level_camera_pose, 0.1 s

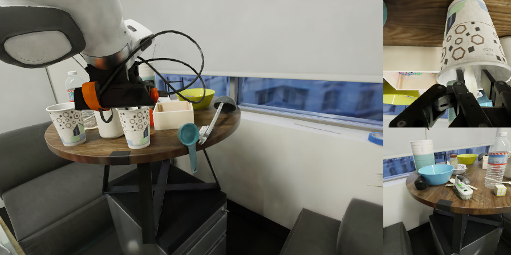R -162 133 505, -7 73 68, -99 1 -11, 28. Camera 246, -2 37 93, 100 5 0
R459533376493573568401501489028

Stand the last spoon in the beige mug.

R459531375493573568401500489028
